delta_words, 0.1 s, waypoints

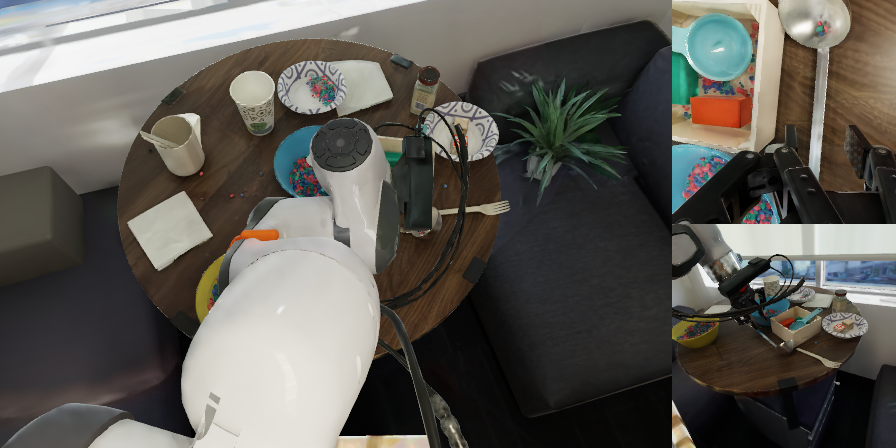R 68 773 408, 19 95 25, -4 26 -96, 40. Camera 861, 0 89 45, 100 0 0

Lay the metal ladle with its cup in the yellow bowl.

R right 5 down 40 away 5 tipnear 9 cw 2 tipleft 1 close 16
